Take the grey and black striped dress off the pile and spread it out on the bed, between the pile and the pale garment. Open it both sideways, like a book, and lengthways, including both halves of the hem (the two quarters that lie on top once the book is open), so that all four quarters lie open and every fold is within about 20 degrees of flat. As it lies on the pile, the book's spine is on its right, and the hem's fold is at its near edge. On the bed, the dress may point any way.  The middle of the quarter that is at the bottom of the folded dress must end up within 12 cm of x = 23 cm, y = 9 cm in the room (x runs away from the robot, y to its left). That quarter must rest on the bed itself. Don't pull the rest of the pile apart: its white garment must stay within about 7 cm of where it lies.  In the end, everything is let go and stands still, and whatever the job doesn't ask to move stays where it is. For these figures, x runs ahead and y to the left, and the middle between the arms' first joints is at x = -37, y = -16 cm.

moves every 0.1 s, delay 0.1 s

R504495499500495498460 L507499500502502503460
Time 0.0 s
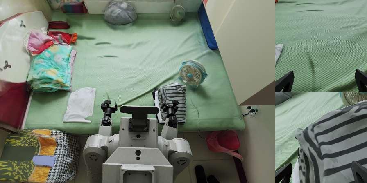C563 R567818388502538592594531485089e536821237 L443829390501535594600502498089e444820231

R510490497499491495460 L514497499505505506460
R522483495498482489460e593506496 L531496497510511513461
R531476494498476485460e624499498 L540497495513515519482
R534477494497469483461e648488501 L548499494515519523500
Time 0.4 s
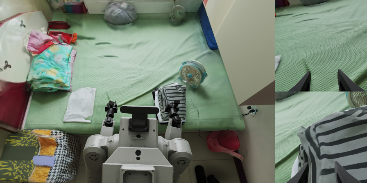C563 R570815387491540591597526498023e551822236 L454827390509523597597520486035e437819231

R541476494497464480477e668473505 L549498495517520525500
R550480495495460478500e684456510 L549496496519521527500
R556483496493455477500e697438516 L548494497520522527500
R571488500489448473500e719412531 L548494498520522528500
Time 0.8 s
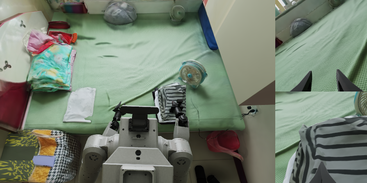C563 R574812386480541589598518513000e571821235 L473826388529507595579555472035e423818233

R587493504484441470500e734384546 L548494498520522528500
R603495509480434467500e745354566 L548493499520522528500
R619497513475427463500e749326587 L548492499520522527500
R624498515473427462500e738318597 L548492500520522527500
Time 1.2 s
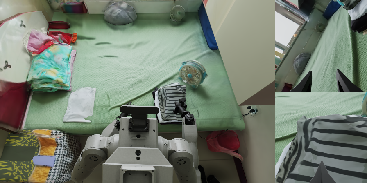C563 R580815385469547583595510530000e593816236 L493825386556499583541588474035e409818246

R626496516473428463500e722315603 L527494502512513516500
R629496519471427462500e710308613 L528494502512513516500
R631493520471428462500e695308619 L519498498507509511500
R629498522471432464500e677314621 L532497497510513515500
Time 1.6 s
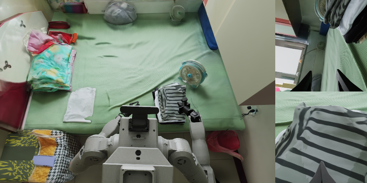C563 R587819385459554574589505546000e613806238 L507824385572501569512598487035e403819260

R622495521473437466500e659325616 L521495500508509510500
R620500522474441467500e643332616 L530493500510512514500
R614496520476446469500e625343608 L523495499507509511500
R609509520478452471500e608359602 L525495500508509511500
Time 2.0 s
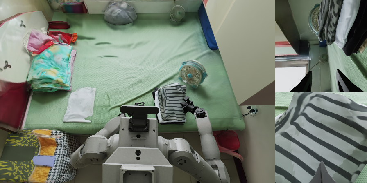C563 R594823387449562559576501564000e632793247 L519823383582508557490599500035e402820271

R604522519480458473500e591378595 L530495498509510511500
R598529517482464476500e574395585 L522498499507508509500
R592532515485470478500e558414574 L512494501504504504500
R585524513487476480500e546426561 L503497501
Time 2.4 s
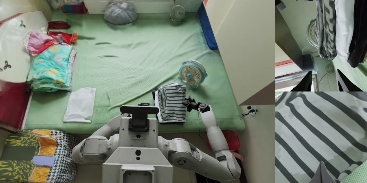C563 R600829389444570545563501577000e644782257 L527822383586512550480597511035e403820279

R576515511490483483500e535440548
R562506509494488487500e525454534
R544499508497493491500e515469521
R524494508500498495500e507485510
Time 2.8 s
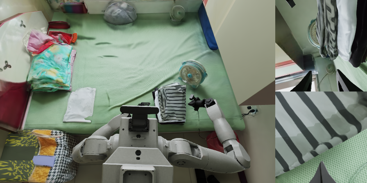C563 R617835390448580528549502587000e653768269 L527822383586513550479597511035e403820279

R504495505
R498499501
hold
hold
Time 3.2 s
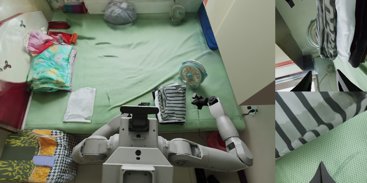C563 R622834391450582528549500587000e655765271 L527822383586513550479597511035e403820279

hold
R497505499
R493511497 L500500501
R488515495 L500499502
R485517493 L499499503
R483509496 L499498504
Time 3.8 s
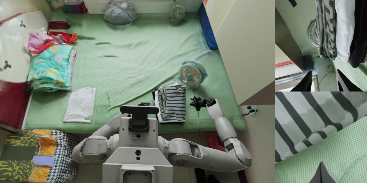C563 R618838390449582527548501588000e654767270 L527822383586513550479597511035e403820279

R481502498 L500498503
R478498499 L500498504
R475498499 L500498504
R476497500 L499498504
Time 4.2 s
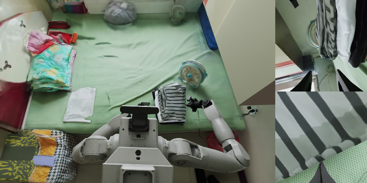C563 R610840388450582527548501588000e652769269 L527822384586513550479597511035e403820280

R477494501 L500498504
R485491499501501501500 L500499503
R494487497501501502500 L500499502
R502484494502503503500
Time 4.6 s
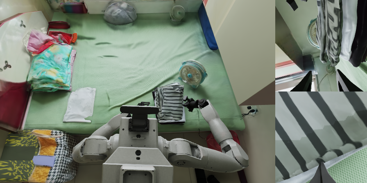C563 R604838388449582528549501587000e652771268 L527822384586513550479597511035e403820280

R507483492503504504500
R506488491502504503500
R506488488502504504500
R507484487502505506500
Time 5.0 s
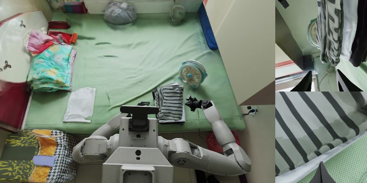C563 R606830387448578534553499585000e652769262 L527821384586513550479597511035e403820280

R511476485504507508500
R511479485503507507500
R514470481505509510500
R513470482505509510500
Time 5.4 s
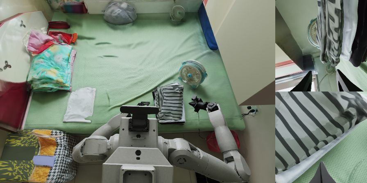C563 R611818384444570545561498579000e648772251 L527821384586513550479597511035e403820280

R515469484505510510500e473528466
R507488489502505505500e482520482
R500499495
hold
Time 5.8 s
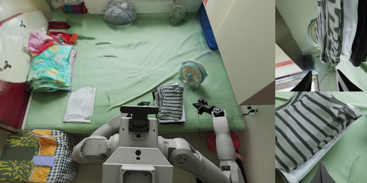C563 R615810378442561553568501573000e641780241 L527821384586513550479597511035e403820280

R500497502
R501497502
R501498502
R501499501
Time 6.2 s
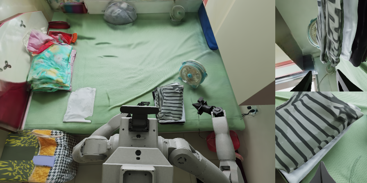C563 R615810378442561553568501573000e641780241 L527821384586513550479597511035e403820280

hold
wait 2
L507503506499501499500
L514506511
L523507519500501500500
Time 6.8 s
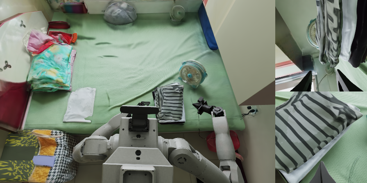C563 R615809379442561554568500573000e641780241 L528823386586513549479597510035e405821282

L528506522501502500500
L524504517
L519501515
L519500512
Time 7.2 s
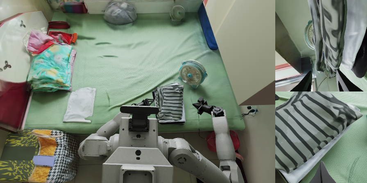C563 R615809379442561554568500573000e641780241 L537825394587513548480597511035e414824289

L511502508
L509501504
L508499503
L509498504
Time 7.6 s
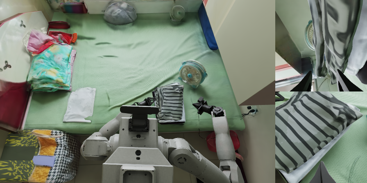C563 R615809379442561554568500573000e641780241 L541825396587513548480597511035e419825292

L508498504
L508497503
L507497503
L507499503
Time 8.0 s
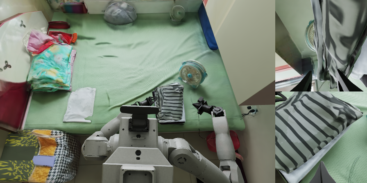C563 R615809379442561554568500573000e641780241 L544824398587512548480597511035e421825294

L507499504
L508500503
L506500502
L505500502
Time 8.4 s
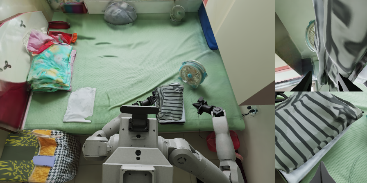C563 R615809379442561554568500573000e641780241 L547824399587512548480597511035e423826295

L505501503
L504501502
L502500501
hold
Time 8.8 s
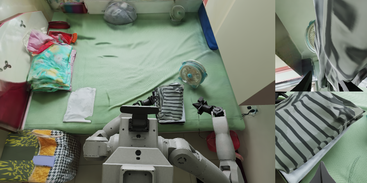C563 R615809379442561554568500573000e641780241 L548824400587512548480597511035e425826296

hold
hold
L498502500502501502464
L497503500505501504464
L497501500507501504479
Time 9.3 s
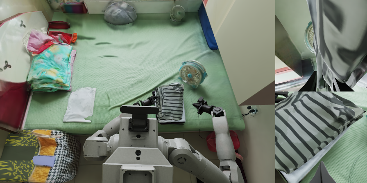C563 R615809379442561554568500573000e641780241 L549822400587510547480597516012e424826297

L494508501505499506489
L494507501502499504489
L495507501500499503489
L496507501
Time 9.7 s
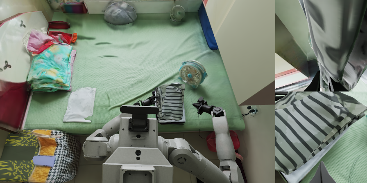C563 R615809379442561554568500573000e641780241 L549823399587511547477595521012e423825298

L496507501
L496507501
L496507501
L497506501
L497506501
L498505501
L499504501
L499503500
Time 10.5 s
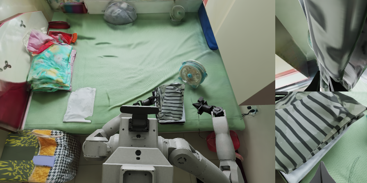C563 R615809379442561554568500573000e641780241 L548823399587512547476595521012e422825298

L499503500
L499502500
hold
L500502500
hold
L500499500
L500496500500500502490
L500490499500499506490
Re495508501 L500484499501499508490
R499499500e494510501 L500479499502499509490
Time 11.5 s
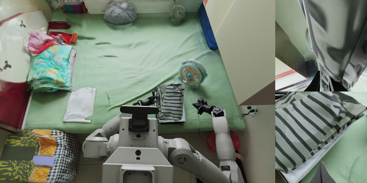C563 R615809378442562553568500574000e640780241 L548821399585518549469593520012e422824300

R499498501500501502500 L500476499502499510490
R497496497500501505500 L501472498502499511490
R495493494500502508500 L501471498503499512490
R492490490500503512500 L502467497503499514490
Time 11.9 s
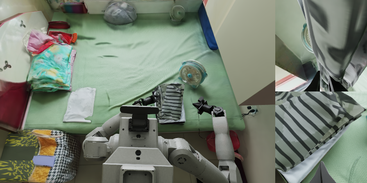C563 R614808378441560554569502573000e639783241 L548814398581530551456587520012e422823303

R489488489499503515500 L503463497503499515490
R487489490499503516500e476524491 L504458497504499516490
R487490492499503515500e475525493 L505457496504499517490
R486490494499503515500 L506456496504498517490
